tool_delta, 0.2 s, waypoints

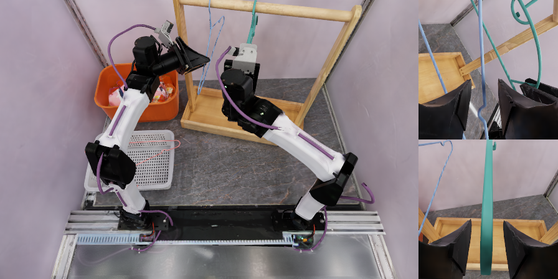R 86 515 539, 23 5 97, 97 -1 -23, 43. L -39 531 617, 83 5 56, 38 -78 -49, 34. Camera 956, -3 86 50, 100 3 0

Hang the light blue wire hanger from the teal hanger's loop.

R499500500500500500499 L500500500500500500499
